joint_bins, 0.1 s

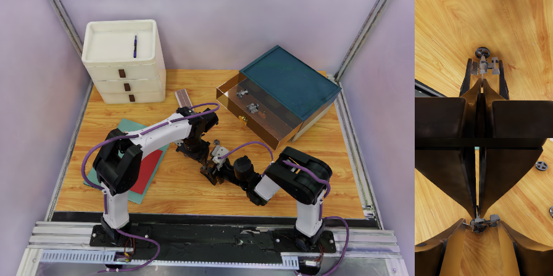R joints 49 110 25 69 -10 -4, 252 26 31, 49 84 -26, 87 -50 3, 45. L joints -41 110 85 -64 -2 -102, 257 41 69, 3 2 -100, 87 -50 1, 0. Camera -164 1 957, 51 2 -86, 3 -100 -1

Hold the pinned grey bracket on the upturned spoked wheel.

128 128 128 128 128 128 116 128 128 128 128 128 128 0
